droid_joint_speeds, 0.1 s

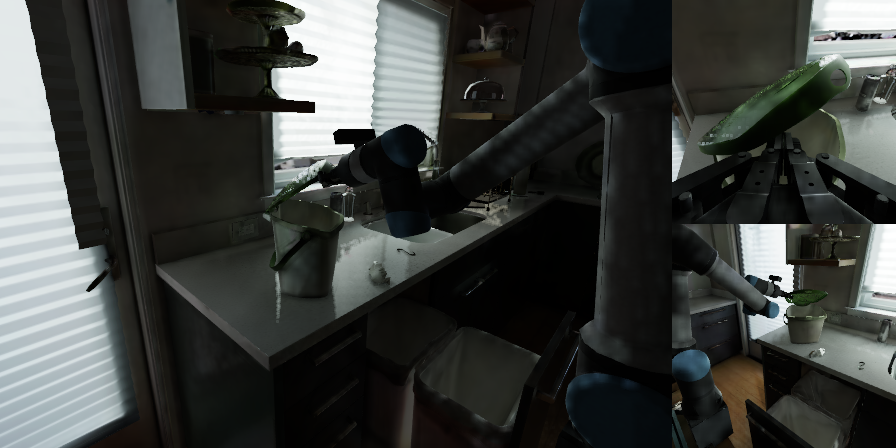R joints -178 -80 121 -198 -98 3, 628 125 328, 92 -10 -38, -11 -99 0, 1. Camera -34 624 479, 75 -59 -30, -62 -79 3

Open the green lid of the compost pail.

[0.20, 0.05, -0.38, 0.34, -0.19, 0.08, 0.99]
